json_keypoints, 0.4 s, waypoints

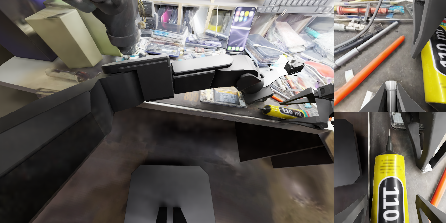R 402 -348 21, 28 52 -80, 96 -19 21, 59. L 463 -303 14, -2 -78 -63, -100 3 0, 13. Base. Camera 219 25 324, 51 0 -86, 2 -100 0
{"right": {"points": [367.8, -410.7, 118.0, 363.9, -340.3, 13.1, 439.4, -355.4, 29.8]}, "left": {"points": [465.4, -209.8, 89.7, 446.4, -302.7, 14.3, 479.7, -303.6, 14.3]}, "base": [0.0, 0.0, 0.000]}

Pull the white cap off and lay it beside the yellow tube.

{"right": {"points": [367.8, -410.7, 117.8, 363.6, -340.4, 12.9, 439.6, -355.5, 29.7]}, "left": {"points": [466.0, -210.1, 84.5, 453.6, -303.7, 9.8, 473.6, -304.3, 9.8]}}
